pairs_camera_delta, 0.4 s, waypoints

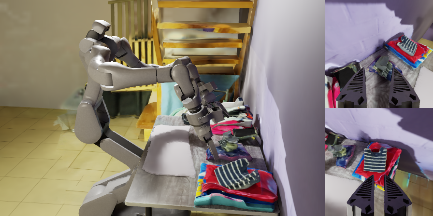R 223 197 1453, 38 81 45, 19 41 -89, 36. L 331 60 1894, 52 82 -25, -73 27 -63, 99. Base. Camera 892, 0 -94 -34

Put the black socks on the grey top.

R: position x=+0 y=+0 z=+0 rotation rx=+0.0 ry=+0.0 rz=+0.1 grip=+2 | L: position x=-91 y=-10 z=+116 rotation rx=-7.2 ry=-20.4 rz=-10.1 grip=+1 | base forward=+0 left=+0 turn_left=+0.0
